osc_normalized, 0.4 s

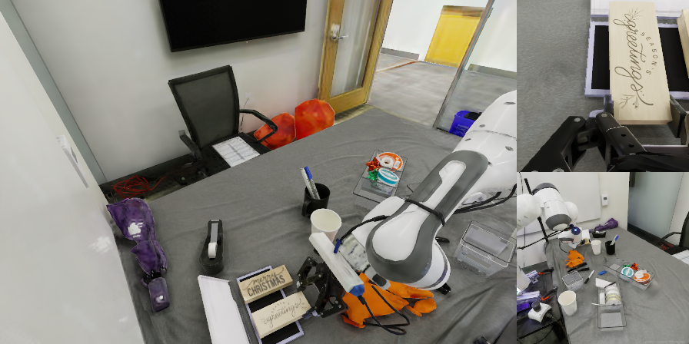R 490 377 29, 15 69 -71, 98 -20 1, 51. Camera 307 606 660, 66 -43 -61, -56 -82 -3

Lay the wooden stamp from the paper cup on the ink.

[-0.001, 0.002, -0.002, 0.000, 0.000, 0.000, 0.60]
